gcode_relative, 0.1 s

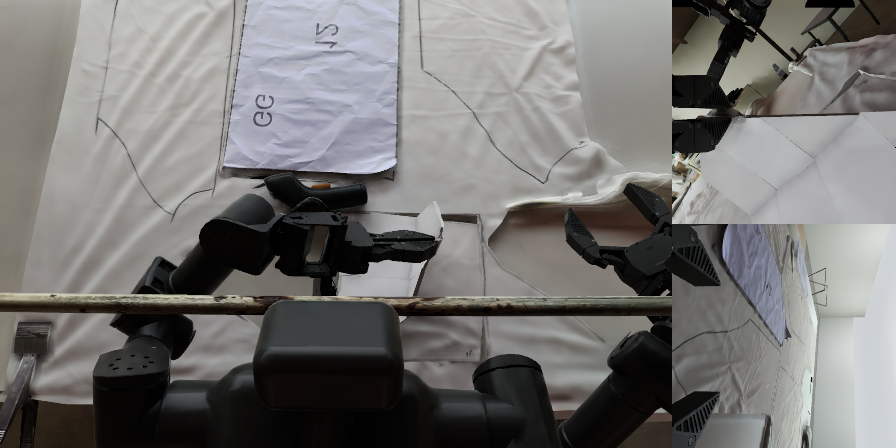R 376 -443 217, 89 38 -25, 40 -92 2, 108. L 295 -172 163, 13 -94 -32, 73 31 -61, 10. Camera 16 -15 1096, 32 0 -95, 1 -100 0

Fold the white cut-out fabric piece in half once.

T2 G91 G1 X-0.2 Y-0.5 Z-0.7 A0.1 B-0.1 C0.0 S7.5
